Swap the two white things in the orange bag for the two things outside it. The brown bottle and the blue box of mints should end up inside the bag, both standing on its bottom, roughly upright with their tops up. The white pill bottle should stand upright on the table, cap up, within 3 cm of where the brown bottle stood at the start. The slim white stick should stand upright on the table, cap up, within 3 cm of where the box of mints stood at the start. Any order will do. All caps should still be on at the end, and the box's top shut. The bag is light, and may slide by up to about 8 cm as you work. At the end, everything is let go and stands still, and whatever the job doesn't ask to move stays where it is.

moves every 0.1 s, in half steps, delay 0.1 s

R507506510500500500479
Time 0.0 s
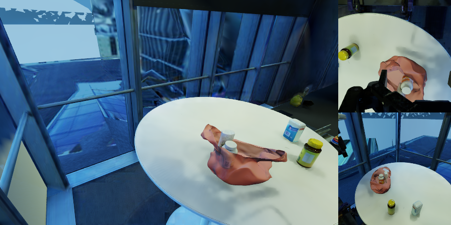C528 R585530307510598516415517451088e670457219

R513514521500500500479
R535532545498502501482
R553548569497504503492
R574568600495504506500
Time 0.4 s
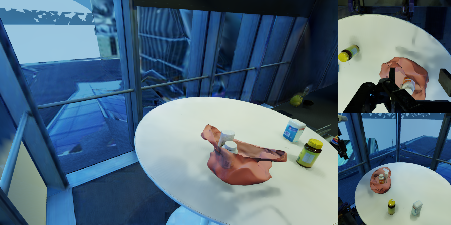C528 R588533310510598515414516452067e669456220

R586582618494506506500
R597592627494508506500
R601596625492508507500
R601598625492508507500
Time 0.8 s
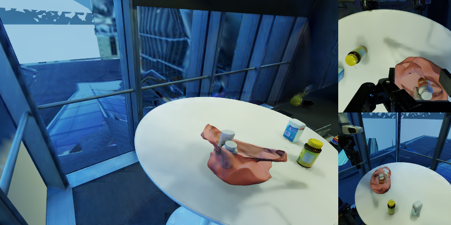C528 R602546327507599511411511456068e665453225

R600598623489508506500
R601598625489508506500
R601600627489510506500
R599602632489508506500
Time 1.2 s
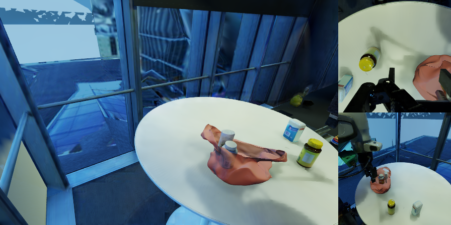C528 R617560343503600505408504461068e658447239

R598600637490508503500
R587594630492506502500
R578590620494504500500
R553574582
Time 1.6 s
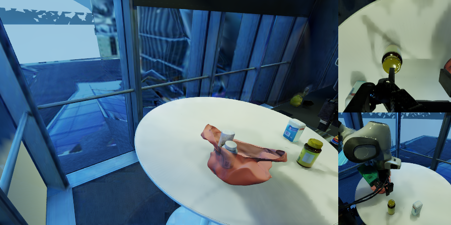C528 R631574359500600501406501465068e652444259

R532558549
R512532525
R503512516
R500498515
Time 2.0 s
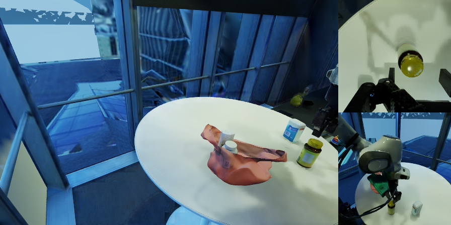C528 R635582363502600499406501465068e649445270

R500492515
R500492515
R500494513
R501494510
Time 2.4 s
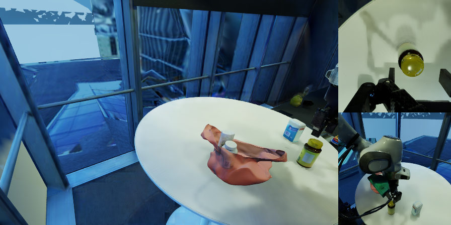C528 R635581364501600499406501465068e649445271

R502496508
R503498503
hold
hold
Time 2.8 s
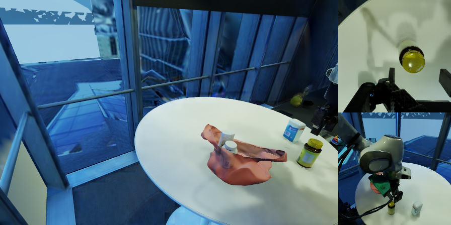C528 R635581365500600500406500465068e649445271

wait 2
R497514503
R496528508
R495554506
R496576501
R498574494
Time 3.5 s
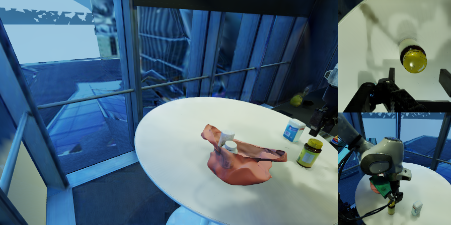C528 R635585366500600501406500465068e648446275

R498566486
R496540487
R494520489
R493506492
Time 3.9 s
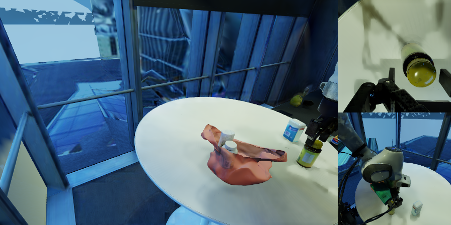C528 R636593366501600500406501465068e646448281

R491502492
R491502492
R491502492
R491502492
R493500492
R494500494
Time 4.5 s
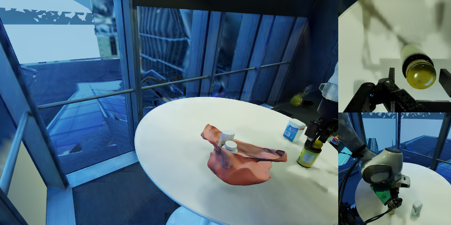C528 R635594365501600500406501465068e646448281

R497498497
R497496499
R497496499
R499496498
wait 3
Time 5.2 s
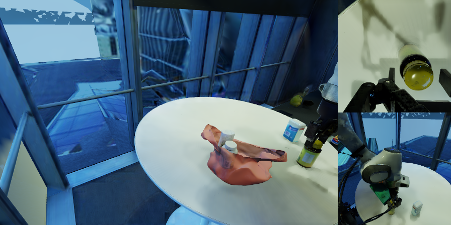C528 R635594365500600500407500464068e646448281

hold
hold
hold
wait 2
R501500502500500500460
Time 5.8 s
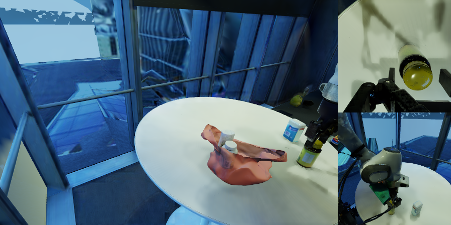C528 R635593364500600500407500464068e646447280

R501500502500500500460
R501502502500500500460
R501502502500500500460
R501486496500500500460
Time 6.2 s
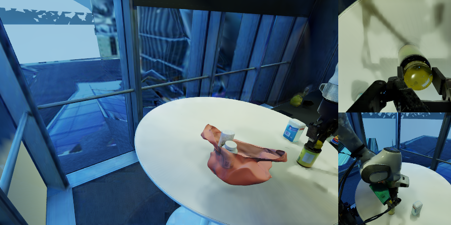C528 R635593364500600500407500464040e646447280

R499472492500500500461
R478434490500500500461
R459400490498500501461
R411382491
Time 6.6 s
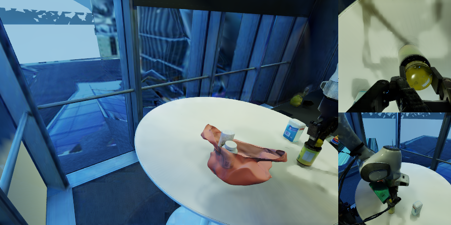C528 R632589364499600500406500465040e647446276

R374374494
R345388495
R332404493
R327420496
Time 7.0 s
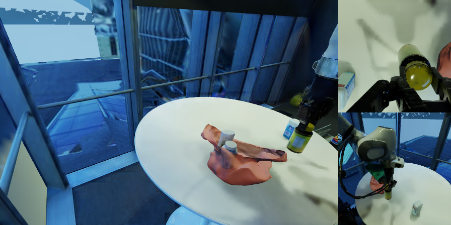C528 R614573363498600501407499464040e647445267

R324428501496502495490
R335440508494502495490
R345452514494502495490
R387482515492502496490
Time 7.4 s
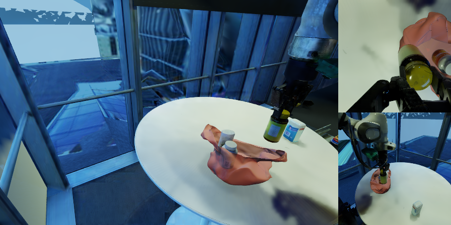C528 R586560361499600503407500464040e644445266

R426506513492502496490
R464516513492502496490
R485514511494502495490
R493508511495502497490
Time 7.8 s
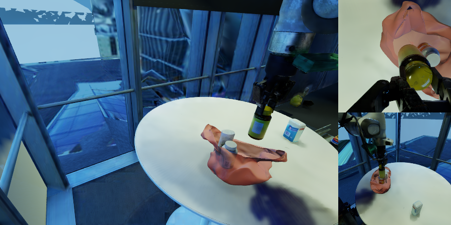C528 R577561361499600501407500464040e640446270

R495502510
R494500508
R494500508
R496502508
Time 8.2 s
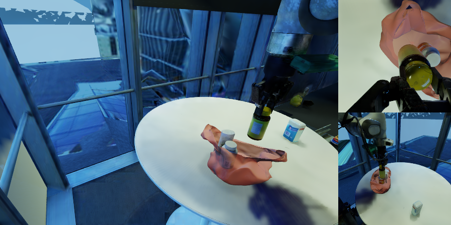C528 R577561362499600501407500464040e639446271

R497502505
R499502504
hold
hold
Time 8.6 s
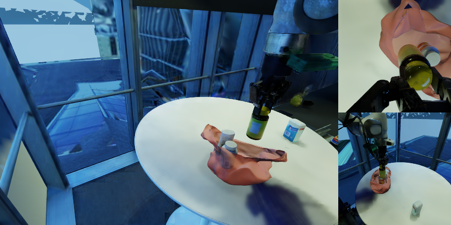C528 R576561362500600500406500465040e639446272

hold
hold
hold
hold
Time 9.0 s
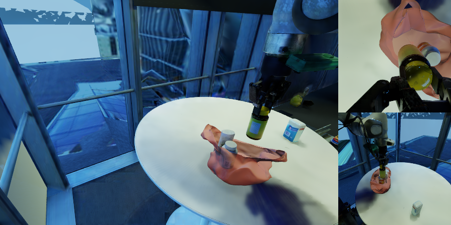C528 R576561363500600499406500465040e638446273

hold
R498512501
R497526503
R498566501
R500602500
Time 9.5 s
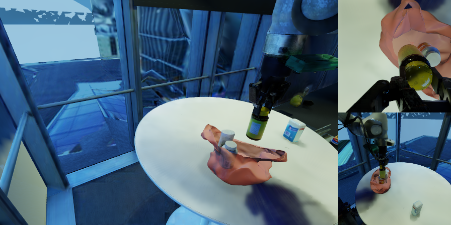C528 R576563362501600499406500465040e637447275

R500638500
R500660500
R501642502
R501616504
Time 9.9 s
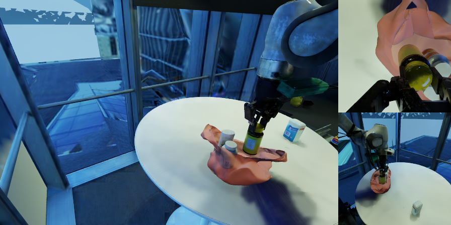C528 R576582361500600497406499465040e633450282

R501580504
R503552503506500500490
R503528503506498500490
R503514503508498499490
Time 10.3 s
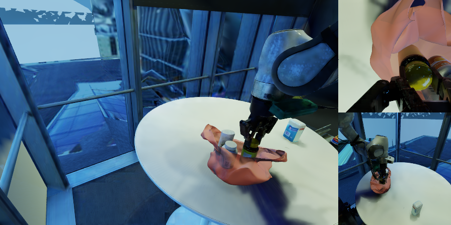C528 R576592361500600496406499466040e629453288

R503508503508498499490
R503506503508498499490
R504506501506498500490
R504506501506498500490
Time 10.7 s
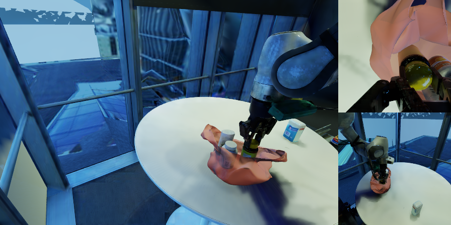C528 R576593362500600497406499466040e629453288

R504506499
R504504499
R505504496
R505504494
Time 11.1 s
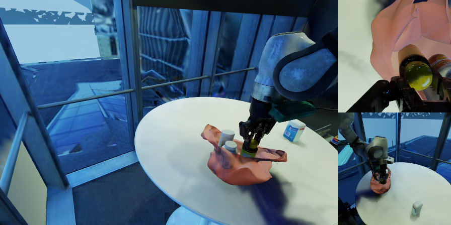C528 R576593362500600500406500465040e629453288

R505504494500500500522
R503502497500500500522
R506492492499500498522
R506478492500500500515
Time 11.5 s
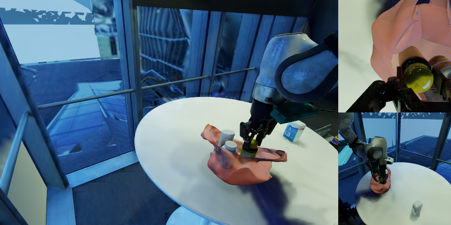C528 R577594361500600499406500465056e630453287

R497442499500500500506
R490410501500502500500
R457402503500522500500
R422404504498544501500
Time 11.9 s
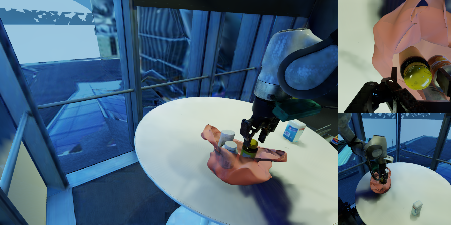C528 R577589361500600501406500466062e630452285

R392440505498556501500
R378476507496558499500
R409506504494542500500
R441526506493526498500
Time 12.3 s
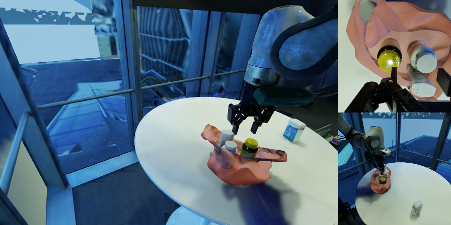C528 R562580360499600503400499493062e629451283

R471524509493514498500
R483514514493506498500
R486500515
R486494515
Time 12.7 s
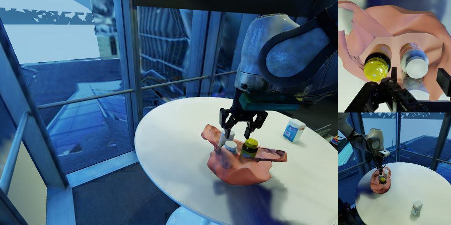C528 R560585360500600501400500498062e626453286

R488492514
R487492512
R490494509
R494498506
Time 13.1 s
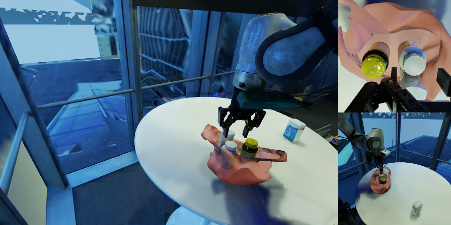C528 R559583361500600501400500498062e625454286

hold
hold
hold
R501498496
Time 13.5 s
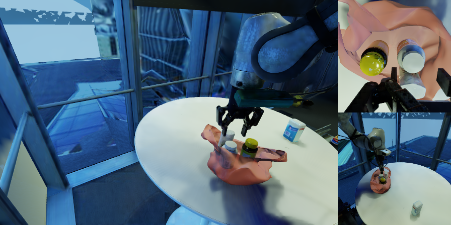C528 R558584362501600500400501499062e625454287

R501498496
R501498496
R501498496
R501498496
R501498497
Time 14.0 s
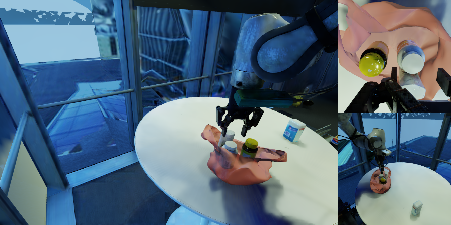C528 R558584362501600499400501499062e625454287

R501498497
R504498499
R504498499
R503498497
R501498497
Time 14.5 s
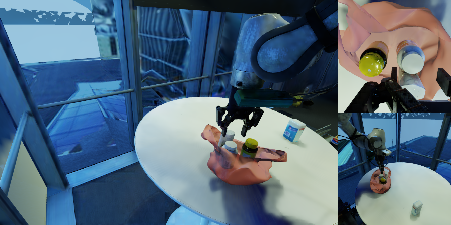C528 R558584362500600499400500499062e625454288

R501498497
R501498497
R501498497
R495510506
R488524514
R488550514
R487576512
R486578515
R486572515
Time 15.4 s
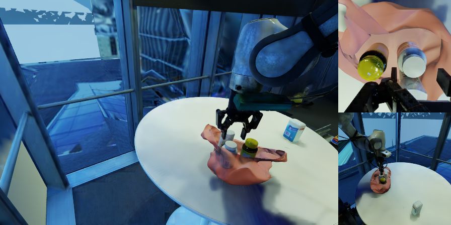C528 R558589361501600498400501499062e623456290

R492550509
R501530502
R499516504507500502500
R499510504507500502500
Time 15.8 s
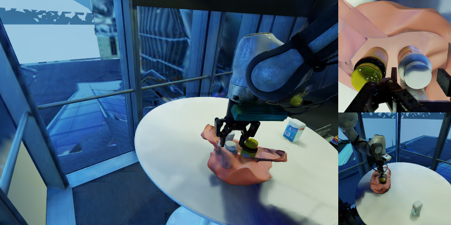C528 R559594361501600497400501499062e621458292

R498508507
R496506508
R496504508
R496504508
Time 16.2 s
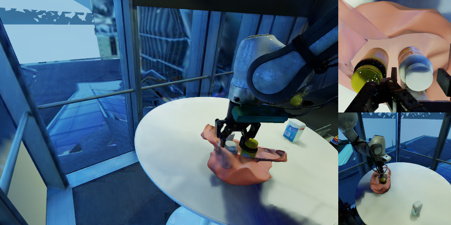C528 R559595361500600498400500499062e621458292

R498504507
R499504504
R501502504
R501502502
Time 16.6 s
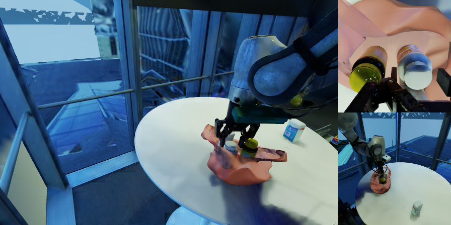C528 R558595361500600500400500498062e621458292

hold
hold
hold
hold
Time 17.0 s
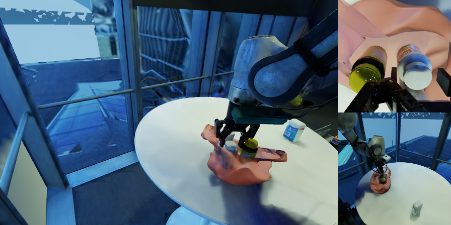C528 R558595361500600500400500499062e621458292

hold
hold
hold
hold
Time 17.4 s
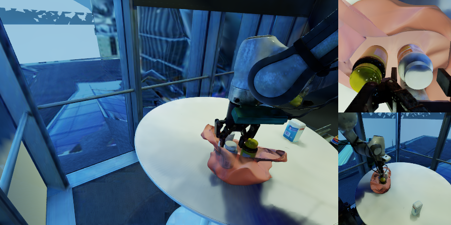C528 R559595362500600500400500499062e621458292

hold
R498502501498500501460
R498502501498500501460
R498502501498500501460
R498502501498500501460
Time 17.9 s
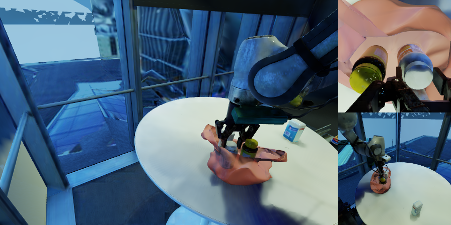C528 R559595362500600500400500499040e621458292

R503488491498500501460
R510474478498500501461
R508432479498500501461
R508392481
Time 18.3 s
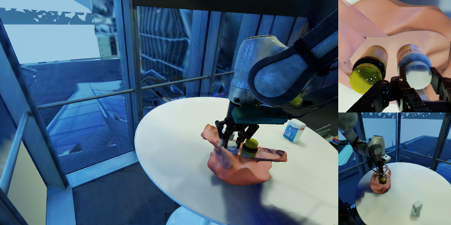C528 R559594361500600500400500499040e623456290

R507342481
R505308484
R502296487
R502298487
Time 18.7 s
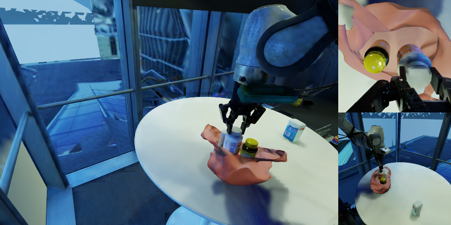C528 R559572362501600501400501500040e629451282

R530346488
R558392492
R604462498494494500490
R637514503494494500490
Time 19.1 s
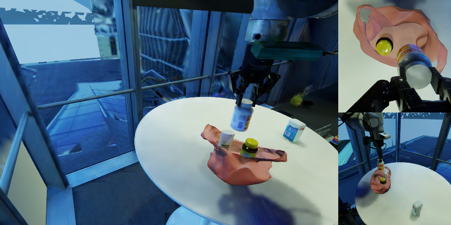C528 R564552362500600502400500500040e636447273

R665550498494492500490
R674566493497490503490
R675568490499488504490
R674566487502488506490
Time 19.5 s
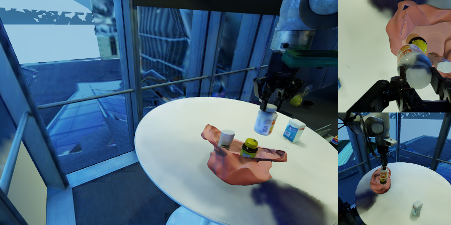C528 R586561364502600499400502497040e641446271

R674562487502488506490
R673560489503488503490
R672562494503488503490
R669566497505488503490
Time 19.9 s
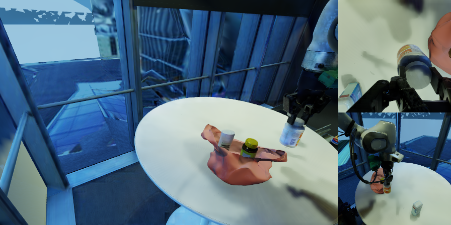C528 R616574364501600498400501494040e646445270

R635582501504488501490
R603600507503490501490
R557596507502492499490
R526588509500494500490
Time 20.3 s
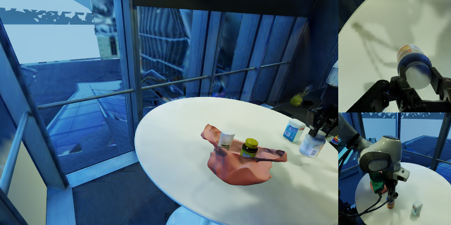C528 R634586364500600500400500490040e648446274

R504568507
R495548504
R493528504
R491512505
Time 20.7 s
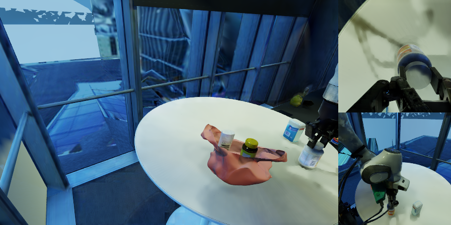C528 R636595364502600499401501490040e645448281

R491502505
R491500505
R491500505
R493502504
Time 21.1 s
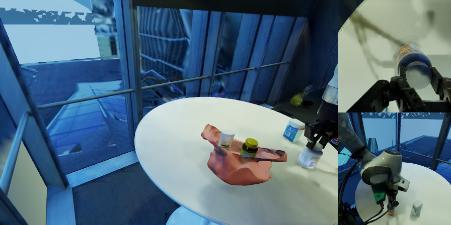C528 R635595364501600499401501489040e645448282

R497502503
hold
hold
R504500501
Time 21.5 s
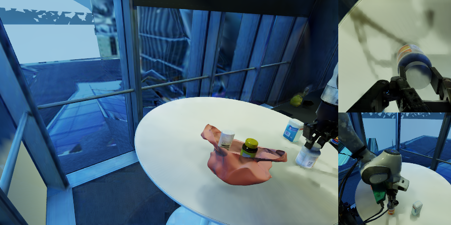C528 R634595364500600500401500488040e645448282

hold
hold
hold
hold
